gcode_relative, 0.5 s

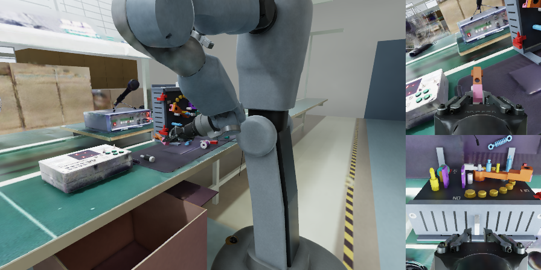R 524 -101 334, 51 1 -86, -3 100 0, 22. L 301 247 92, 91 0 -42, -15 -93 -33, 18. Camera -273 801 309, 57 -79 -24, -81 -59 0

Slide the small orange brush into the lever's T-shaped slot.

T1 G91 G1 X0.0 Y0.0 Z0.0 A0.0 B0.0 C0.0 S22.7
T2 G91 G1 X30.9 Y-23.0 Z25.6 A15.0 B-5.8 C-12.3 S0.0
